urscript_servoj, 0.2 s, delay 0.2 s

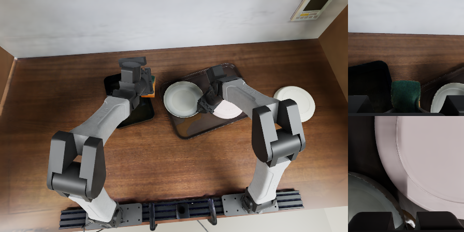R joints 11 119 80 -38 -9 59, 385 -110 20, 18 19 -97, -71 -66 -26, 4. L joints -16 111 73 -1 0 -12, 486 103 97, 76 -20 -62, -13 -98 16, 35. Camera 69 21 787, 37 -3 -93, -9 -100 -1
servoj([0.1876, 2.0808, 1.3920, -0.6664, -0.1505, 1.0290]) # right
rq_move(242) # right
servoj([-0.2749, 1.9288, 1.2694, -0.0122, -0.0066, -0.2147]) # left
rq_move(135) # left

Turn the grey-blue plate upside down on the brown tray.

rq_move(253) # right
servoj([-0.1631, 1.9139, 1.3047, -0.1003, -0.3292, -0.4797]) # left
rq_move(152) # left
